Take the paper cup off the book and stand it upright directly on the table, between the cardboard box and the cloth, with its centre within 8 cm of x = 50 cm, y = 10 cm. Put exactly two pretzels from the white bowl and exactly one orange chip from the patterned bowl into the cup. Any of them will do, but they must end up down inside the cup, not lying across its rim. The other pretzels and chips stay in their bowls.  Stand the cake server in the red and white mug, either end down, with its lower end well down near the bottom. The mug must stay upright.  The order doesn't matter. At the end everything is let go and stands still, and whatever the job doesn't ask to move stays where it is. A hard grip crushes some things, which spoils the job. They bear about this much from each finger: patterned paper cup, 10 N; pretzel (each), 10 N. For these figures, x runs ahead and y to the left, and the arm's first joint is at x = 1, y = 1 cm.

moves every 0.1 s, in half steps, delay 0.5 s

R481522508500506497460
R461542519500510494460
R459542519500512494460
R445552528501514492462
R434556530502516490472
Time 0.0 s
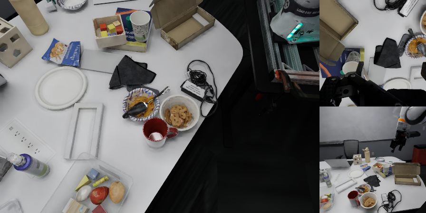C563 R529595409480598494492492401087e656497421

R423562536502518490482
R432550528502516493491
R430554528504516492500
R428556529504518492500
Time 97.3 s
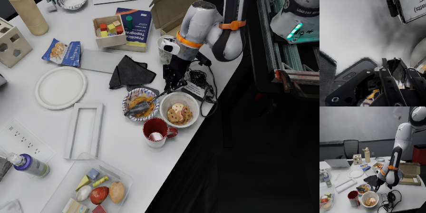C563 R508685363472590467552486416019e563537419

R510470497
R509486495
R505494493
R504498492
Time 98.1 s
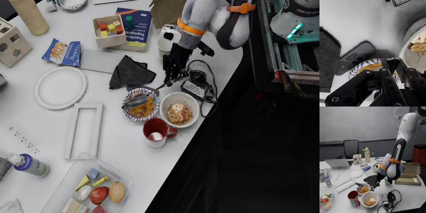C563 R508672364472590468552487416019e570526420

hold
hold
hold
R499478490502504496490
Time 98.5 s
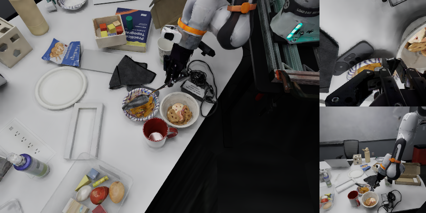C563 R508671363472590467552486416019e570526421

R499454483504510492490
R497430463507520484490
R494412447513528478490
R494402434515532474490
R493396430516536473490
R492398431516538473490
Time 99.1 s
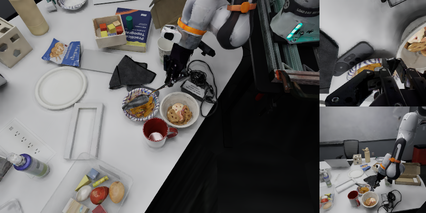C563 R508671363473591468551485415019e572524420

R491406440516540473490
R488414445516538473490
R483420449518538472490
R480426449518538472490
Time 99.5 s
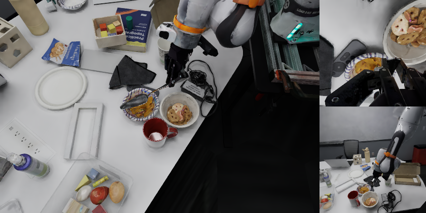C563 R509659354483596477535484408019e583515409

R478428446518538472490
R478436443515538471490
R475444440512538471490
R473458437508538472490
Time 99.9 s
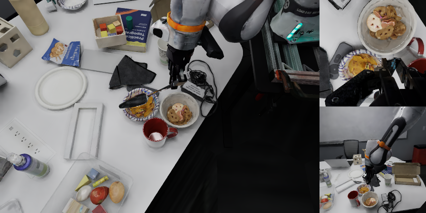C563 R511646345495599484517485403019e592510401

R472470432504540471490
R472480430500540472490
R472484427497540471490
R472488427494540471490
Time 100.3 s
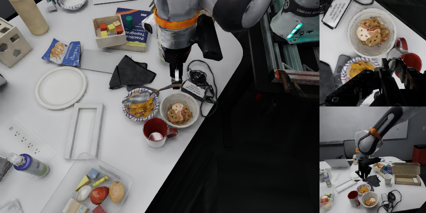C563 R512633337509599490495490401019e594510399

R473488428491542471490
R473490431490542469490
R474492433488542471490
R474494433487540472490
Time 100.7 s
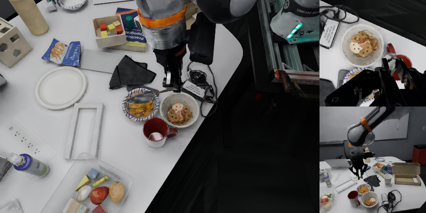C563 R512624327524596486472493404019e590514396

R477496433487540472490
R480496433485542470490
R481498437487540472490
R481502453492530478490
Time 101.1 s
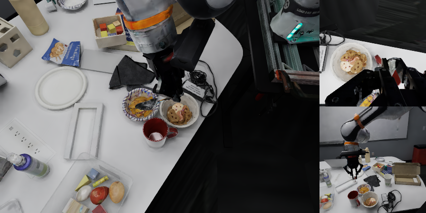C563 R511619318534590473452493413019e585518395

R482504460493526482490
R483504465494522484490
R484506466494522484490
R484508469497520487490
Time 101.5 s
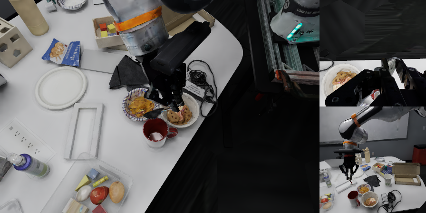C563 R510616308540582458435493425019e581522394

R484512475497516490490
R482512476498516491490
R479512476498516491490
R478512474498518491490
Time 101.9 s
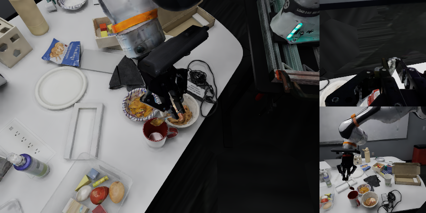C563 R510615304541577451427495432019e580523395

R478514477496516493490
R477518482499512496490
R478522487502510499490
R478522490503508500490
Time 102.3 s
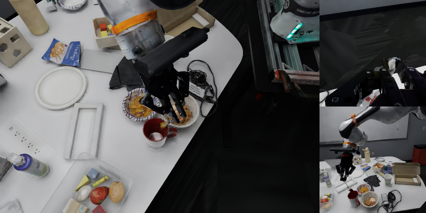C563 R511613300542572446422498437019e579524395

R478522490503508500490
R479522491503506500490
R484520493
R488514495
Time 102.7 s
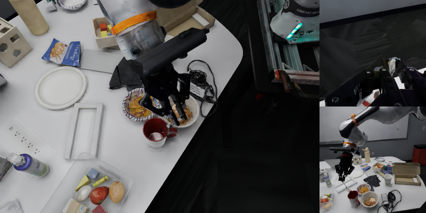C563 R511612299543570443420499440019e579524395

R492508496
R496502498
hold
hold
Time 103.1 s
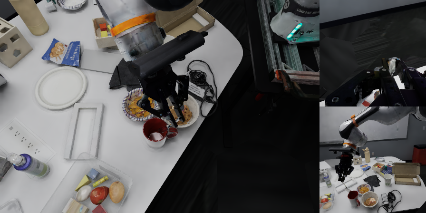C563 R509613298541570442419500442019e578525395

R504498502
R505500503
R505500503
R504500505
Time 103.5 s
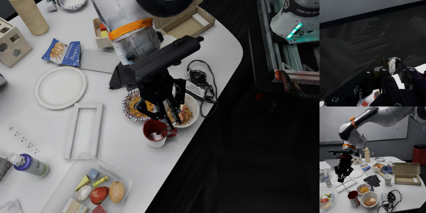C563 R507615297541570442418500443019e577527394

R504500505
R504500505
R504500505
R503500503
R503498503
R503498503
R503498503
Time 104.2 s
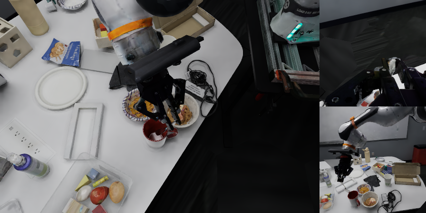C563 R507615297541571442418500442019e577527394

R503498503
R503498503
R503498503
R503498503
R503500503
R503500503
R503502503
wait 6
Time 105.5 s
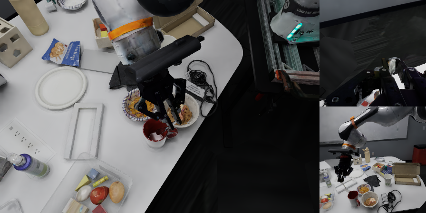C563 R508615297541571442418500442019e577526394

R498522504
R493546511
R489572515
R482590516
R476602512
R474604509495500504490
R476576502493502504490
R476562497494502505490
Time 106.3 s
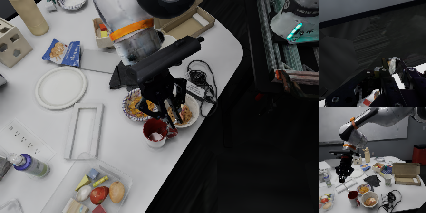C563 R508617299542571443418502442019e577527394

R478550492494502505490
R484548487497502505490
R487550485500500506490
R489542483
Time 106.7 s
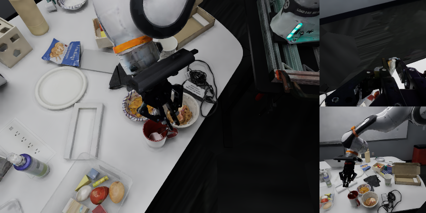C563 R508630303542572445419503442019e575531393

R492542481500500506490
R490540482501500507490
R491540484501500507490
R491534486
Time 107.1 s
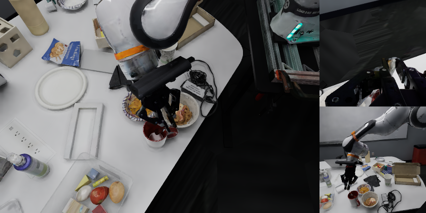C563 R507637304541573445418502442019e573533392

R491534486
R491534489501500504490
R491536489502500506490
R492538488502500506490
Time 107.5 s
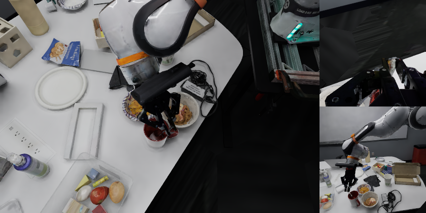C563 R507641303540574446418502443019e573535391

R492532488
R491528489
R491522489
R489520491498500504531
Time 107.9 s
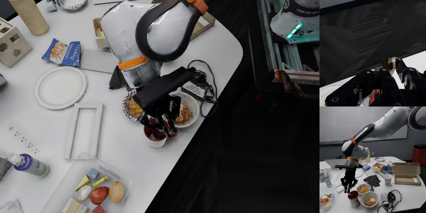C563 R507643302539575447418502443019e572536390

R489518491498500504531
R489518491498500504530
R491516492500500503522
R491512492498500501512
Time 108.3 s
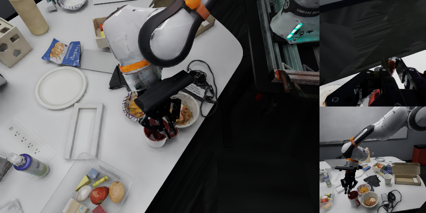C563 R507645302538576448418502442019e572536390

R491504492
R492500494
R495498497
R497496497
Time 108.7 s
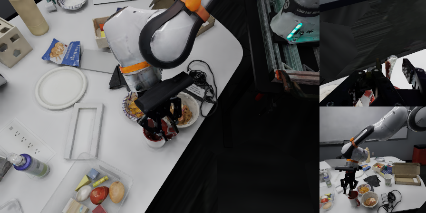C563 R507646302538577448418501443042e572537389

hold
hold
hold
R503500503
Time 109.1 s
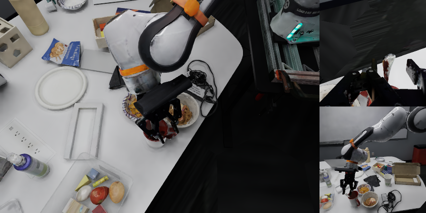C563 R506648301537577448418500443050e572538389

R503500503
R503498503
R503498503
R503498503
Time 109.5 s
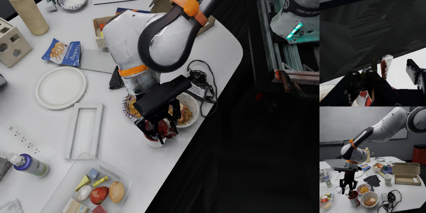C563 R506648300537577448418500443050e572539389

R503498503
R504500502
R504500502
R504500502
R504500502
R504500502
R504500502
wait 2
R490474519
R477450535
R464436557504506502480
R456430572510512502480
R465442561513514502483
R478476561520524502493
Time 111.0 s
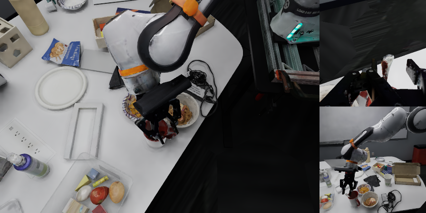C563 R506648301537576447418501442050e571538390

R488506557528532502500
R492532559534540506500
R491546557538544507500
R492548556538546507500
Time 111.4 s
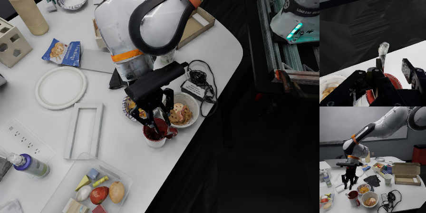C563 R499640309535578448416501445029e572535393

R490546556539548509500
R487542558537548510500
R487540558537548510500
R484540558536548512500
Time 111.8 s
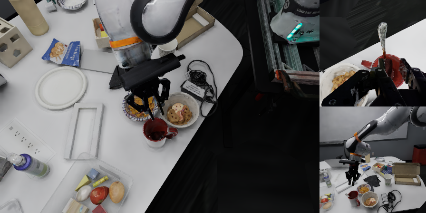C563 R497642316529583452410506457029e574531394

R484538558536548512500
R482538557536546512500
R480540554536546512500
R476548555536546512500
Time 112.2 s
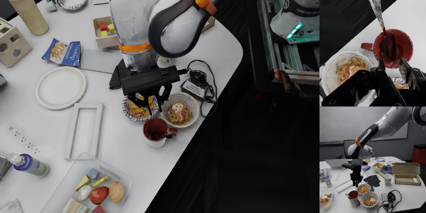C563 R495653325517592466402511482029e577530389

R471558556536546512500
R470568554529538512500
R469572547522528513500
R468566540516520513500
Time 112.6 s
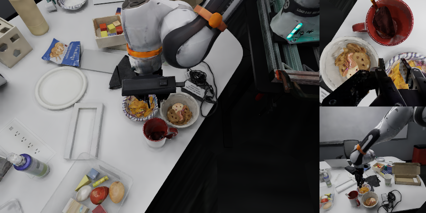C563 R494659334509597479401510503029e580530385

R469554531512516511500
R470532517509512511500
R470522507505508509500
R470518502503504510500
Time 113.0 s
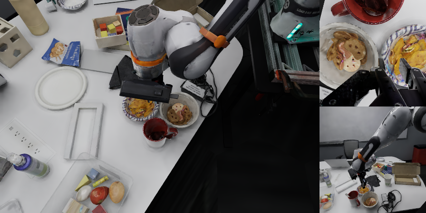C563 R494669344505600495404506526029e581534380

R470516499502502509500
R470516499502502509500
R470516499501502510500
R469514500499502508500
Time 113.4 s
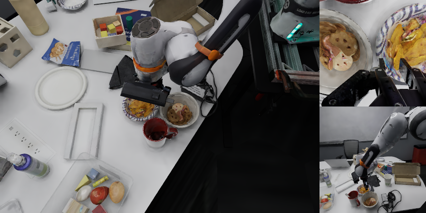C563 R493677349504600499405504532029e579539378

R469514500499502508500
R469514500499502508500
R469508495498502507500
R471504490496500508500
